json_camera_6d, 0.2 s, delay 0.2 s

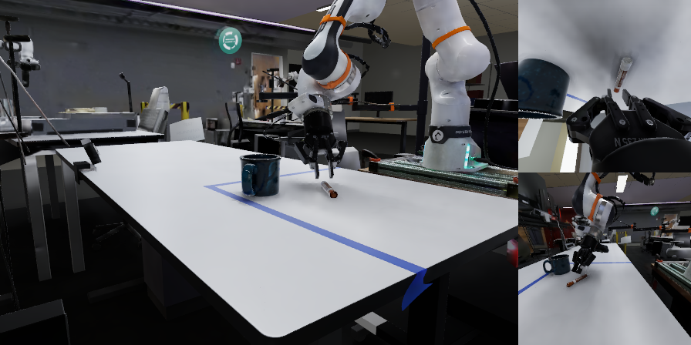R 162 2 887, 2 88 -48, 100 -2 1, 32. Camera 218, -1 -98 -19
{"arm": {"position": [0.162, 0.002, 0.887], "rotation": [-0.003, 0.476, 0.879, 1.000, -0.019, 0.014], "gripper": 0.032}}

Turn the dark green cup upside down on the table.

{"arm": {"position": [0.125, -0.060, 0.852], "rotation": [0.147, 0.212, 0.966, 0.989, -0.029, -0.144], "gripper": 0.048}}
